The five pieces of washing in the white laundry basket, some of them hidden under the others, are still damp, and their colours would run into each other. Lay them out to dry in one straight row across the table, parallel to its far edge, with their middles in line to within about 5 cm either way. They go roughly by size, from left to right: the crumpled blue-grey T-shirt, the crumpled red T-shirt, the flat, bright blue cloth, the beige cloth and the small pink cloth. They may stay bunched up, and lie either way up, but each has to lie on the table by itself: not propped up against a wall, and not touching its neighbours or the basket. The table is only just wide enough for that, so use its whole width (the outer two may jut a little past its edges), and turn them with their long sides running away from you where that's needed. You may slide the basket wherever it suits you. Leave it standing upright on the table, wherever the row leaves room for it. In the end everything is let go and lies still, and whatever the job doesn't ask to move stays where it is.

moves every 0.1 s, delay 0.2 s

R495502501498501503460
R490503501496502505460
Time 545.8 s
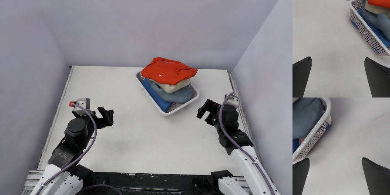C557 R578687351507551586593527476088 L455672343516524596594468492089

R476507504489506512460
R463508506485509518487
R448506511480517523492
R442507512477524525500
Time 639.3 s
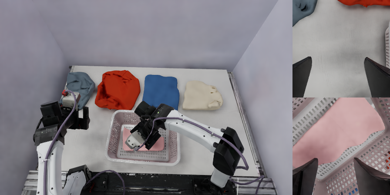C557 R502704323462591483426481564060 L425686340509568573599501488088

R500502501
hold
hold
hold
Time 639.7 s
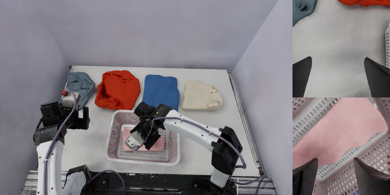C557 R502705323463591483425482564060 L425686340509568573599501488088

R501507501
R501515501
R501529500
R500539501
R497541503
R495538504
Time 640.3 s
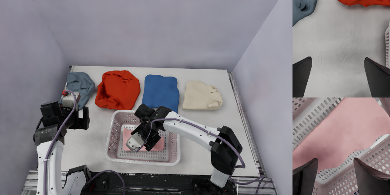C557 R503711322464592482425484564060 L425686340509568573599501488088

R493528506502500503500
R492520506503500503500
R494512505503500502500
R494511505502500502500
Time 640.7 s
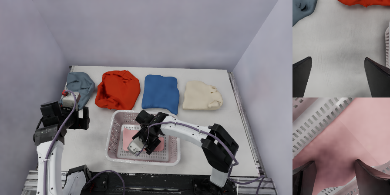C557 R504722321466592481425486565060 L425686340509568573599501488088

R494510505502500502500
R495510505
R495510505502500502500
R495510505
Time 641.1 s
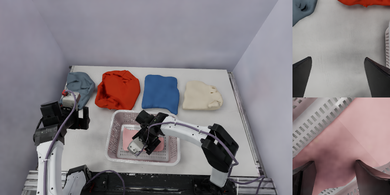C557 R504722321465592481425485565060 L425686340509568573599501488088

R495510505
R495510505
R495510505
R495510505
R495510505
R495510505
R495510505
R495510505
R495510505502500502460
R495510505502500502460
R495510505503500502460
R497510505502500500460
R497509505502500500460
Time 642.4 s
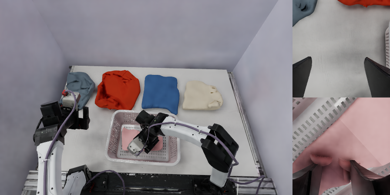C557 R503723321464591481426484565043 L425686340509568573599501488088

R497509505502500500460
R497504505
R497498505
R497488505
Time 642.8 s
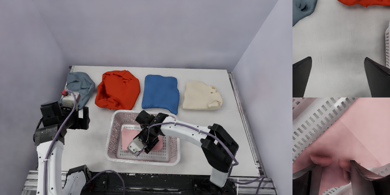C557 R503723322464591481426484565043 L425686340509568573599501488088

R497478505
R497463505
R497451505
R498445504
R501445503
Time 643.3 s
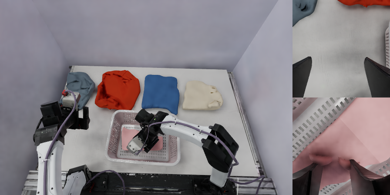C557 R502719322465591481425485565043 L425686340509568573599501488088

R504454500
R505461500
R505471500
R504476501503500502490
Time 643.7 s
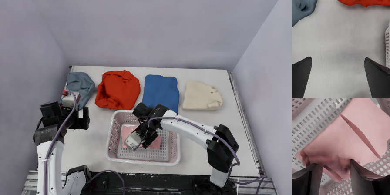C557 R501708323465592480425485565043 L425686340509568573599501488088

R502478502504500503490
R500478503504500503490
R499477503504500504490
R499477504504500504490
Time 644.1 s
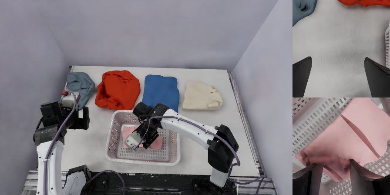C557 R502707322467592479425488565043 L425686340509568573599501488088

R498479504505500504490
R498482504504500503490
R499490503503500502490
R500499502
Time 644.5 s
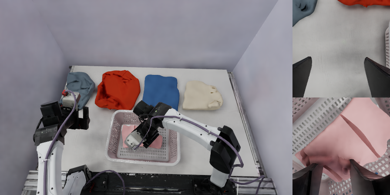C557 R502703322465592481425485565043 L425686340509568573599501488088

R501505500
R501506500
R501505500
R501505499
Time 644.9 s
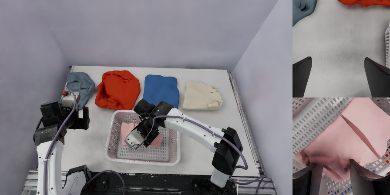C557 R502700323463591483426482565043 L425686340509568573599501488088

R501505499
R501505499
R501505499
R500505499
R500504500
R499503500
R499502500
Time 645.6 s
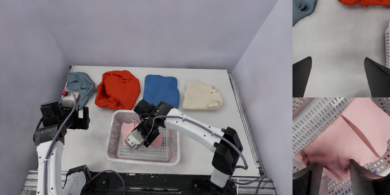C557 R502701323464592483426482564043 L425686340509568573599501488088

R499502500
hold
hold
hold
hold
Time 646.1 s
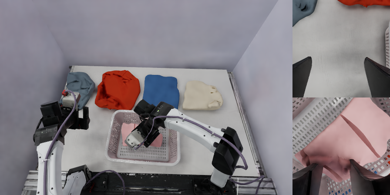C557 R502701323464592483426482564043 L425686340509568573599501488088

hold
R503495502500502500490
R506490504500503500490
R515474510500508500490
R524458515500513500490
R537438523501519501490
R547423531503524503490
R563427533503526503490
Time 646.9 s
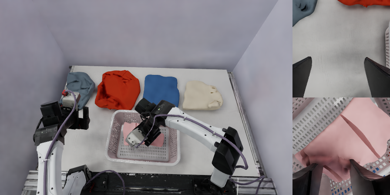C557 R504698324464592483428484568043 L425686340509568573599501488088

R574437532502527503490
R583462531500527501490
R585479531500526500490
R582491531500524501490
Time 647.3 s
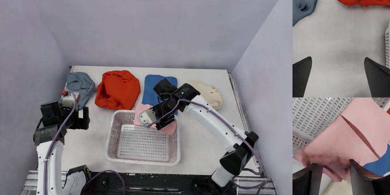C557 R521680337458591497448478582043 L425686340509568573599501488088

R580499530500522501490
R578502530501520501490
R575501531502519502490
R573500531503518503490
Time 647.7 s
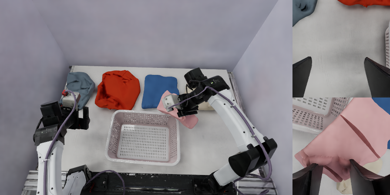C557 R548679348459591509474479594043 L425686340509568573599501488088

R571499533504518504490
R569501536504517504490
R568504540503517504490
R568503544504518503490
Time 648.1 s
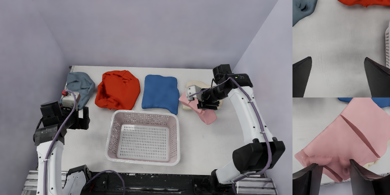C557 R573680357463591520497478597043 L425686340509568573599501488088

R570499546506518503490
R570499547507519502490
R569501548508520502490
R565509551507520502490
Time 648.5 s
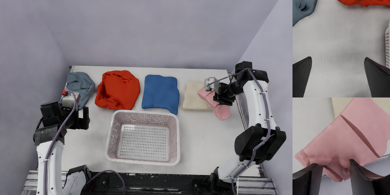C557 R597685367468591527518478596042 L425686340509568573599501488088

R562516554506522502490
R557523558506523502490
R555528561506524501490
R551532558505524500490
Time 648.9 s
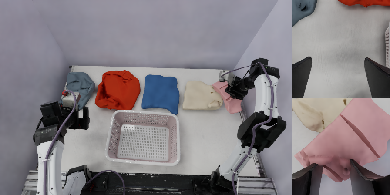C557 R618691381474590535536475590042 L425686340509568573599501488088

R550533556505524499490
R537536538502518500490
R526538522499513501490
R515535507497508501490
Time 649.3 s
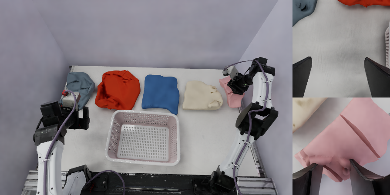C557 R631706398481589541553474581042 L425686340509568573599501488088

R511531504497505501490
R510523504499504500490
R509522502498503501490
R508516500498503501490
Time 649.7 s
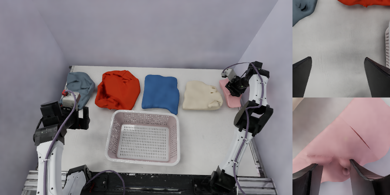C557 R634718401481590538557478579043 L425686340509568573599501488088

R508510499499503501490
R507509499499503500490
R507509499499503500490
R507509499499503500490
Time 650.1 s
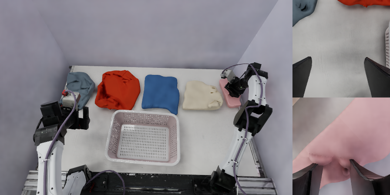C557 R634720402481591538558479579042 L425686340509568573599501488088

R507509499499503501490
R507509499499503501490
R506509498
R504507499
R501505499
R500504499
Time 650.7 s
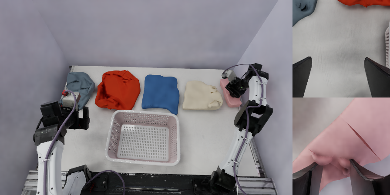C557 R636721402482590539560479577043 L425686340509568573599501488088

R499504499
R499503499
R499503499
R499503499
R499503499
R499503499
R499502499
R499502499
R499502499
R499502498
R499501498
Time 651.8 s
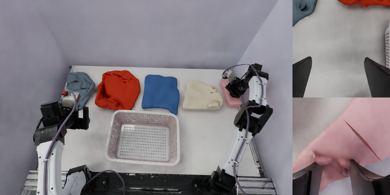C557 R636722402482590539560479577043 L425686340509568573599501488088

R499501498
R499501498
R499500497
R499497497
